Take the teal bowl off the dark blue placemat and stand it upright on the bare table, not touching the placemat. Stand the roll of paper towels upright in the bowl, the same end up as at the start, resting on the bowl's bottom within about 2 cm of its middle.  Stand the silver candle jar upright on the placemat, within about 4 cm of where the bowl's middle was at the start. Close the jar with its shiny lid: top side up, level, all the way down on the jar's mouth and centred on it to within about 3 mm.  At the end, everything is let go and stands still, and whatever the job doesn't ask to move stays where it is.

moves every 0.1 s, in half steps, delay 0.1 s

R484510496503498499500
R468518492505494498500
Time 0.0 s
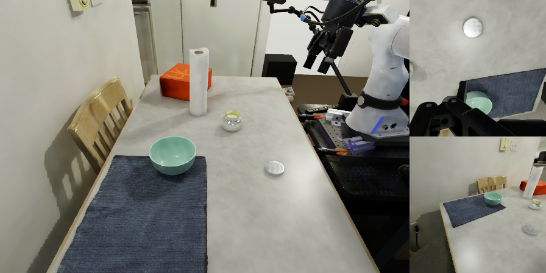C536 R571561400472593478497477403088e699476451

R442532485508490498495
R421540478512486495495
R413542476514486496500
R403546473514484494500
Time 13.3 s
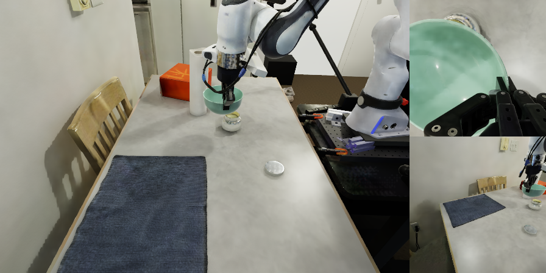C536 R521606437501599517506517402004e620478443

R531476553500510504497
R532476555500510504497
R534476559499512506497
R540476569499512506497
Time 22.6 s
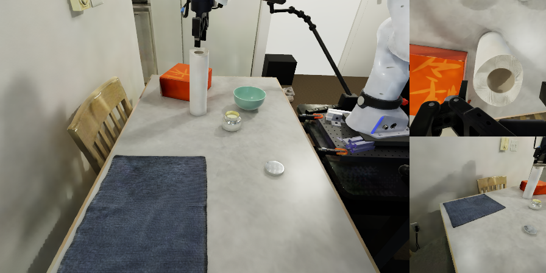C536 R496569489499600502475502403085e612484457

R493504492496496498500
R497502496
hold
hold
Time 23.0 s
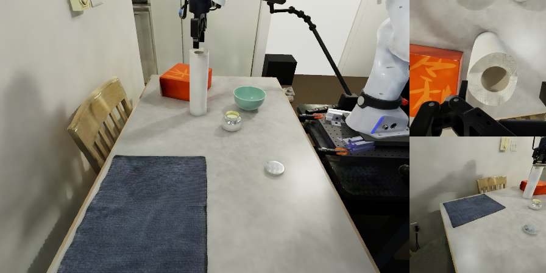C536 R495570488500600500477500403085e610485457

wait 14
R502510505
R501524512
R501544512
R496556512
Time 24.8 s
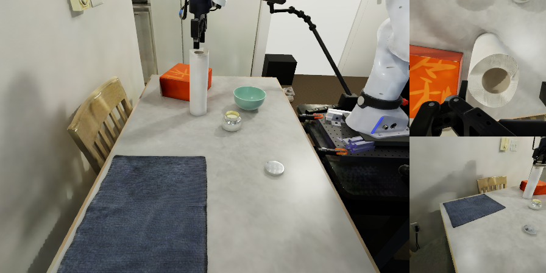C536 R496571488501600500477500403085e610485457

R491560509
R487554507
R486546506
R486540506
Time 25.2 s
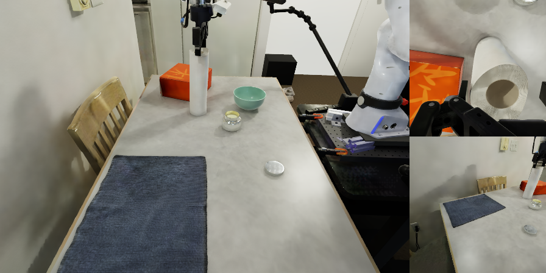C536 R497578489502600500477500403085e609486458

R486534506
R484532505
R484530505
R484530505
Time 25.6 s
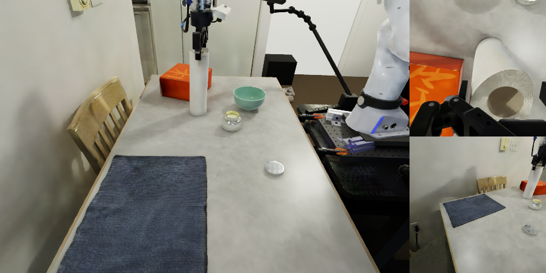C536 R497581489502600500477500403085e609487458

R484532505
R484526505
R484520505
R485514503
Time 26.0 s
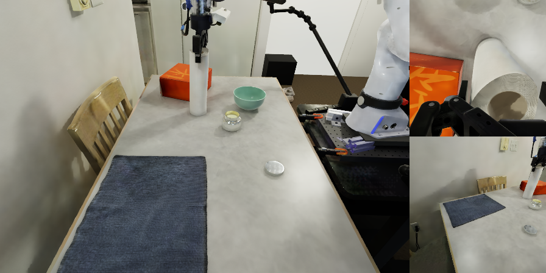C536 R497584489502600500477500403085e608487458

R485512503
R489510503
R492508502
R496504503
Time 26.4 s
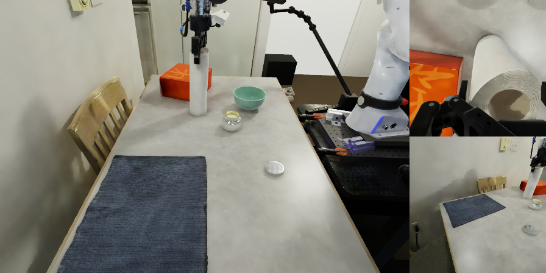C536 R496586489500600500477500403085e607488458

hold
hold
hold
hold
R500498500500500500460
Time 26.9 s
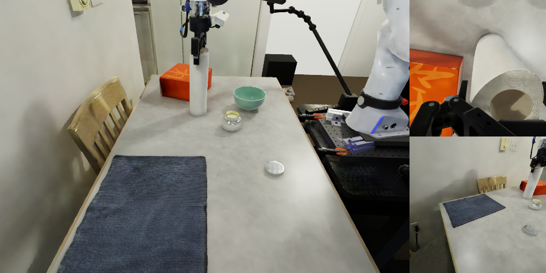C536 R495586490500600500477500403085e607488458

R500498500500500500460
R500498500500500500460
R500498500500500500460
R501500498501500498460
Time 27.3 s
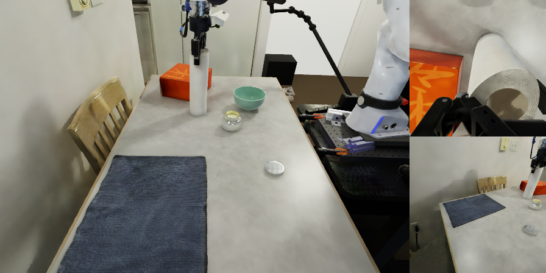C536 R495586490500600500477500403067e607488458

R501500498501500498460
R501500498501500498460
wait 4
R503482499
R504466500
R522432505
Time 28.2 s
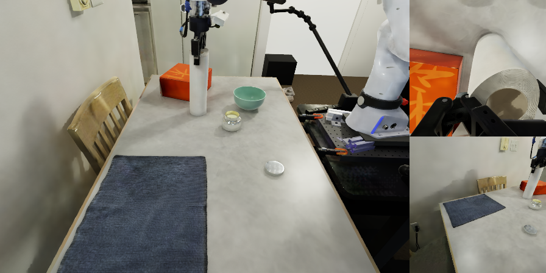C536 R495585489500600500477500403067e608487458

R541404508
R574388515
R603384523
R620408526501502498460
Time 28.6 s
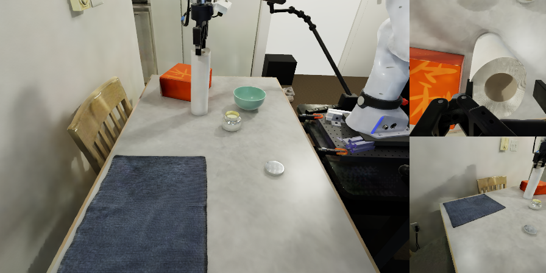C536 R499571490499600500477500403062e614483458

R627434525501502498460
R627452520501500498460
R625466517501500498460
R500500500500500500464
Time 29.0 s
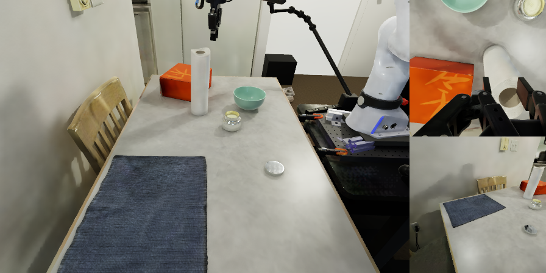C536 R514562494500600500476500403027e624476457

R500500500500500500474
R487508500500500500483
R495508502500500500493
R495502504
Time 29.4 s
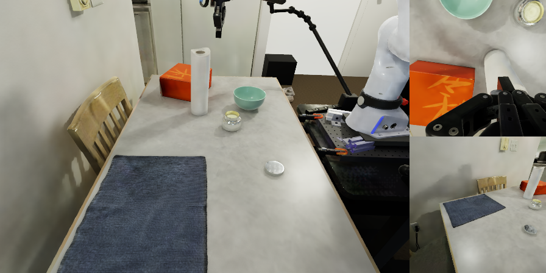C536 R514562493500600500476500403000e627475456

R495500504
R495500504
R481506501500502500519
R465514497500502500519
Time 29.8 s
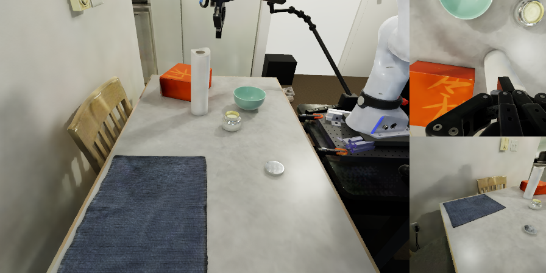C536 R514562493500600500476500403003e626475456

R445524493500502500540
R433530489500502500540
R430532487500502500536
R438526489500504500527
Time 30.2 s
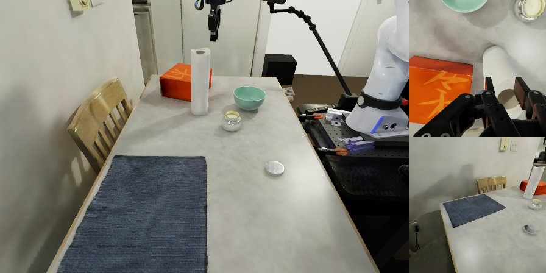C536 R508565492500600501478501403040e621478457

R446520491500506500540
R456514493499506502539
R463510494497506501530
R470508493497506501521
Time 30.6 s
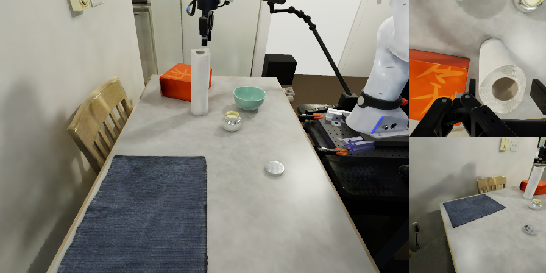C536 R501568491500600501478501403077e615481457

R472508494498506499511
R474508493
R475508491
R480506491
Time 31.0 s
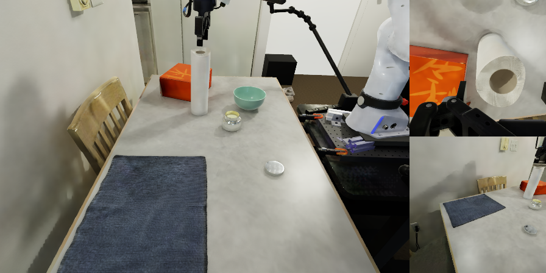C536 R498569491499600501477501403088e613483458

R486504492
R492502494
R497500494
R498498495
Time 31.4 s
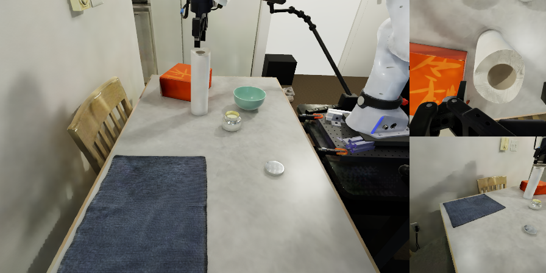C536 R496570491499600501477501403088e611485458

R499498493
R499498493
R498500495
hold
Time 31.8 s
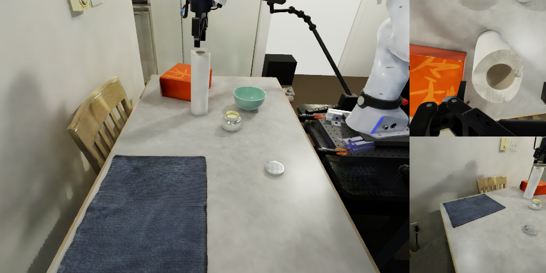C536 R496570490500600500476500403088e611485458

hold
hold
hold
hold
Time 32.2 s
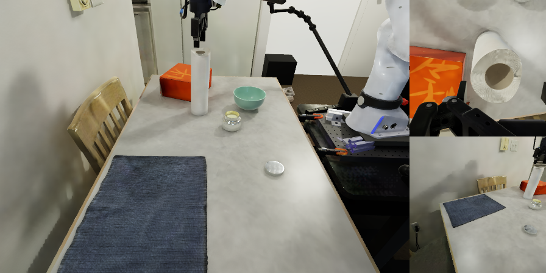C536 R496570490500600500475500403088e610485458

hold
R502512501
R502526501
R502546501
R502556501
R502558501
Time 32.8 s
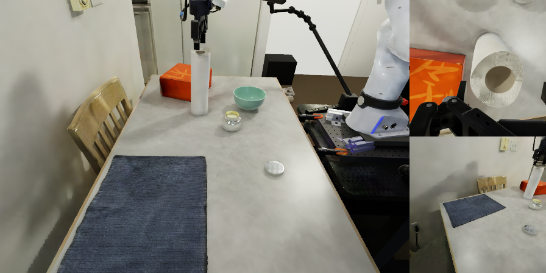C536 R496574490502600500475500403088e609486458

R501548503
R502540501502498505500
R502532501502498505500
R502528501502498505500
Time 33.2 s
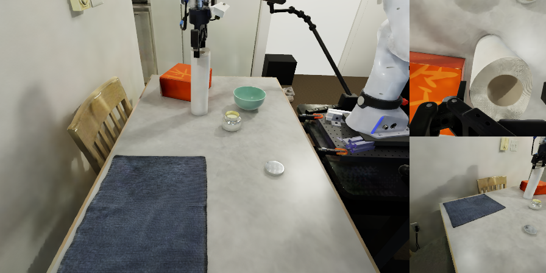C536 R496580490503600500475500403088e607488458

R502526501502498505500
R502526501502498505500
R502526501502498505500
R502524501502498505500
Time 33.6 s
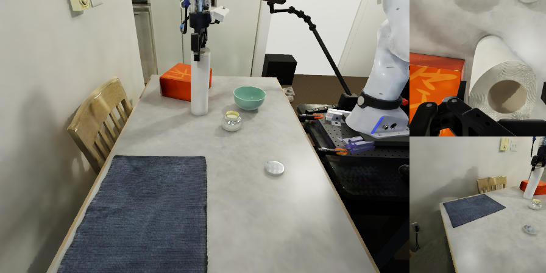C536 R496583490503600500475500403088e607488458

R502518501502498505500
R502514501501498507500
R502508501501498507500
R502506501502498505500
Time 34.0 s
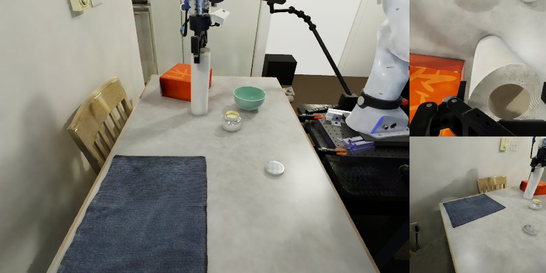C536 R496585490502600500475500403088e607489458

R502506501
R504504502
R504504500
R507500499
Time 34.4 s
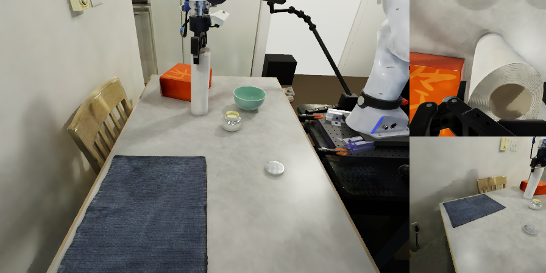C536 R496586490501600500475500403088e607488458

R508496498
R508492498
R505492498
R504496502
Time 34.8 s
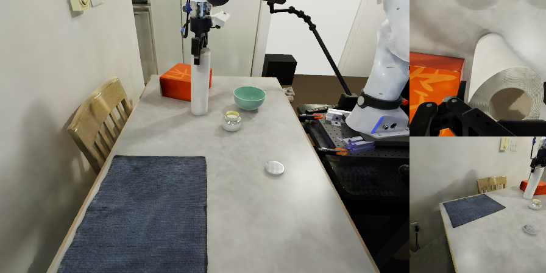C536 R496586490500600500475500403088e607488458

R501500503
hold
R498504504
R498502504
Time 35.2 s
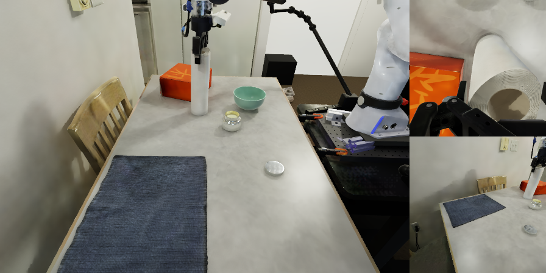C536 R497586490500600500476500403088e608487458

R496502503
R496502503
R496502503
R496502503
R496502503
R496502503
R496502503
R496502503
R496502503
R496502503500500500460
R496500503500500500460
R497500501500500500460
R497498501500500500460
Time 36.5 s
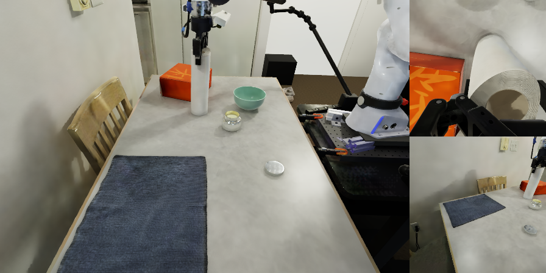C536 R497586490500600500476501403071e608487458

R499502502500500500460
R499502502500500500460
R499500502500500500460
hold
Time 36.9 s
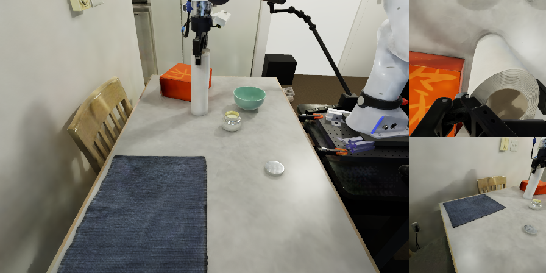C536 R496586490500600501476501403067e608487458

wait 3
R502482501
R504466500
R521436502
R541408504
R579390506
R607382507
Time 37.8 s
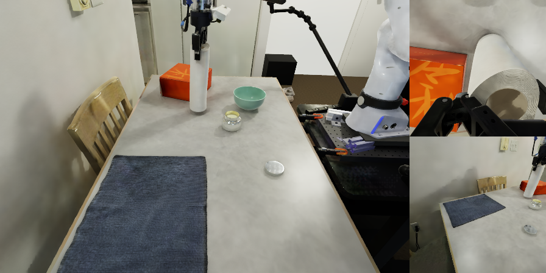C536 R497577492499600501476501403067e612484458

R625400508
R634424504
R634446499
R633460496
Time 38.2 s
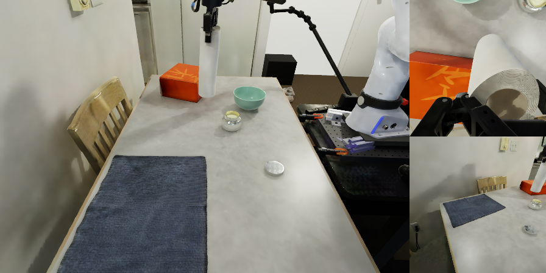C536 R509564496498600502475501403067e623477457

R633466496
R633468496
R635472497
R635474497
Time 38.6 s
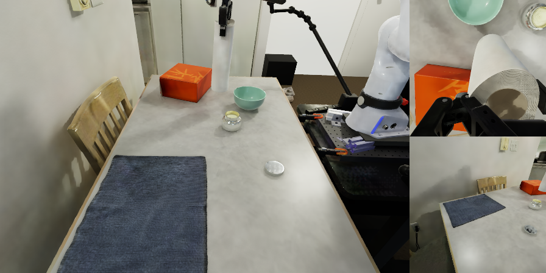C536 R523559499499600502475502403067e635472456

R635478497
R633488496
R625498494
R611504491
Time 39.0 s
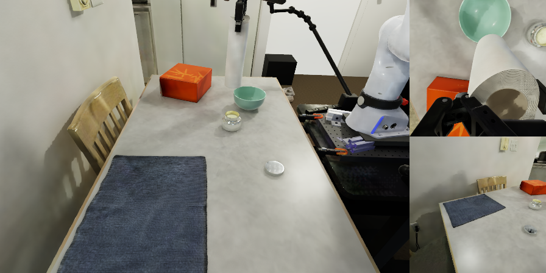C536 R538557501500600502475502403067e646468454

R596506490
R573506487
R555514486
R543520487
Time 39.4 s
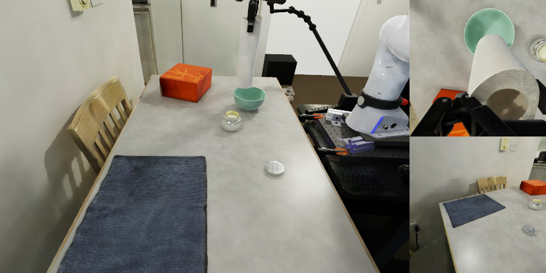C536 R547557502501600501475501403067e653467453

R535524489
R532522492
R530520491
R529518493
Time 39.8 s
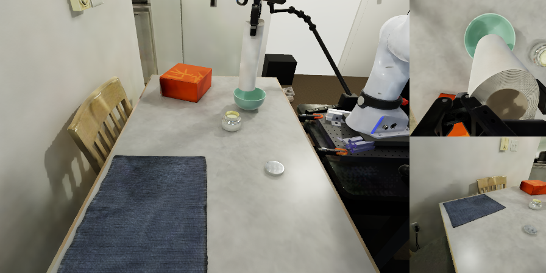C536 R550561502502600501475501403067e655467452

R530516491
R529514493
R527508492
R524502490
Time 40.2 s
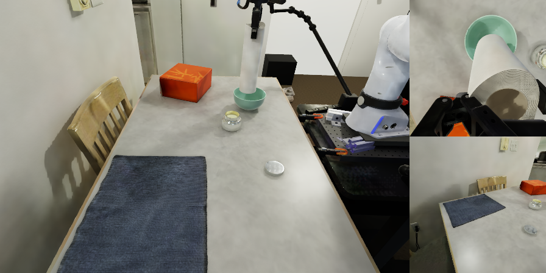C536 R551564502502600501475501403067e655467452

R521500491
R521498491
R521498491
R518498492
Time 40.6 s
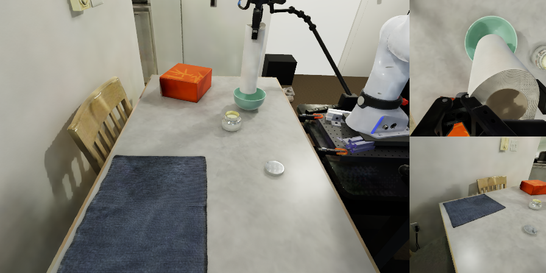C536 R552564502501600501476501403067e657467452

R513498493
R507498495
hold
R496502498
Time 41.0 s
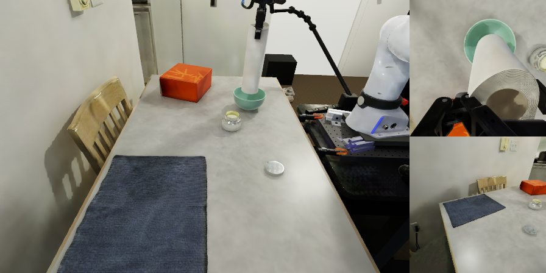C536 R554563501500600501476501403067e659467451

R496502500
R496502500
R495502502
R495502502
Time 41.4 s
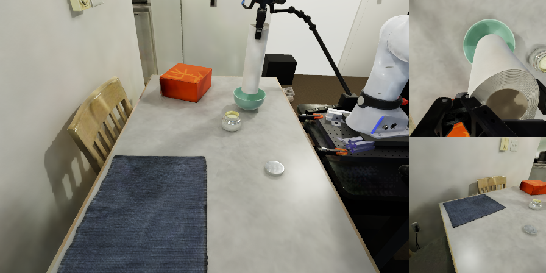C536 R554563500500600501476500403067e660467451

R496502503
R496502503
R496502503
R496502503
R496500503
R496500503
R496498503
